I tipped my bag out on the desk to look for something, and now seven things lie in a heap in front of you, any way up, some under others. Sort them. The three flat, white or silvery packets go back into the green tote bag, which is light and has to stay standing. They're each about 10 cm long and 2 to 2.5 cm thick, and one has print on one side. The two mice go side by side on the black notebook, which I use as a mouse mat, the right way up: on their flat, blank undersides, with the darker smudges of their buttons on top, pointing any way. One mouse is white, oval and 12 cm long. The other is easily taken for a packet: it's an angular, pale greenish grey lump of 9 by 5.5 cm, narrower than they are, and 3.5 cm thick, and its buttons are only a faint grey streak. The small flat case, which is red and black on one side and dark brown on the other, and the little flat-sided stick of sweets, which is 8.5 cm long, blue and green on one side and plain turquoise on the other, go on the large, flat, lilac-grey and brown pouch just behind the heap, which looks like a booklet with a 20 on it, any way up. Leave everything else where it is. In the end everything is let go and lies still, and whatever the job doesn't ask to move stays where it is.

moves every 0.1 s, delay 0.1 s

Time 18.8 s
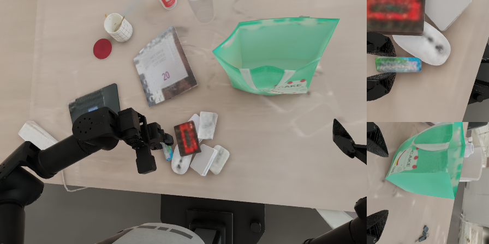C574 R557661270471557577593500536093e519657171 L424712246507597475404500471027e346631222

L501456510
L500451518e495477517
L501468515e496482514
L499489508
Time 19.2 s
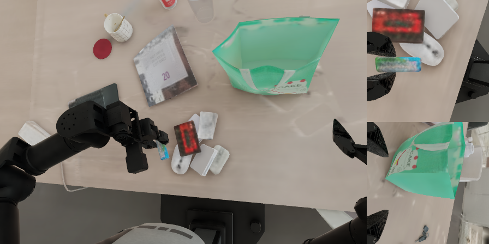C574 R557661270471557577593500536093e519657171 L424695251508597476404501471027e344626225

hold
hold
hold
L503501514501494499490e503502501
L508503550503478496490e509507502
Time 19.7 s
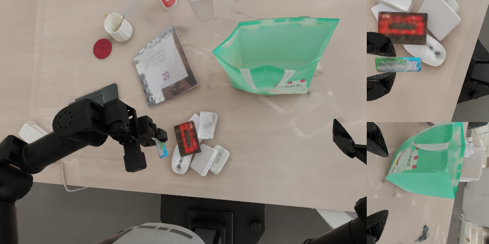C574 R557661270471557577593500536093e519657171 L425695252509597476405501469027e345626226

L508506592505460492490e516514503
L494508617506447490490e521518502
L473513615505444490490e522519500
L460517591502450492490e519517498
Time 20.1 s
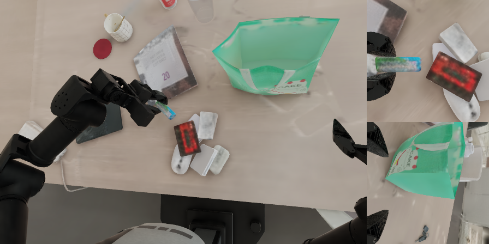C574 R557661270471557577593500536093e519657171 L424699293530595497445515418027e351630226

L466516553500467495490e513511499
L485508520499486498490e506505499
L498502504500497499490
hold
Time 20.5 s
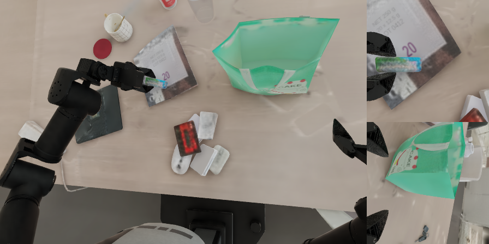C574 R557661270471557577593500536093e519657171 L415703307534594506472516405027e354634226

hold
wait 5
L500506500
L500512500
L501516499
